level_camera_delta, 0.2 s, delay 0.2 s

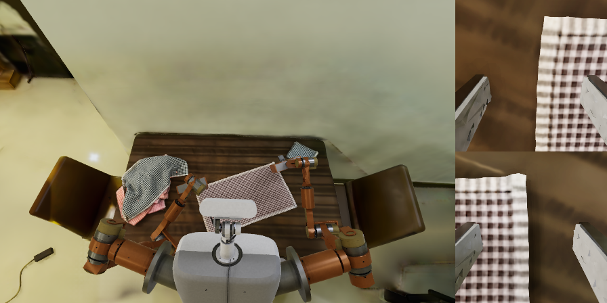R 289 1371 701, -13 90 41, 94 -1 34, 47. L -201 1375 537, -4 99 14, 94 -1 34, 47. Camera 1427, -1 86 50, 100 1 0

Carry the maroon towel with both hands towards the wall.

R491517503499501500499 L504517497500500501499
